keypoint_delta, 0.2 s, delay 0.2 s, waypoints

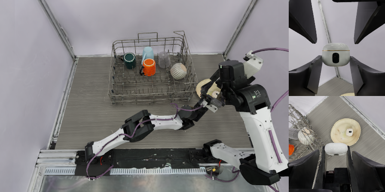R 329 575 417, 44 46 77, 78 23 -58, 69. L 324 624 429, 57 -65 50, 78 24 -57, 54. Camera 941, -2 86 51, 100 3 0

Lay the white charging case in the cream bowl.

R501504504496504501503505494 L500499499492499508509504495
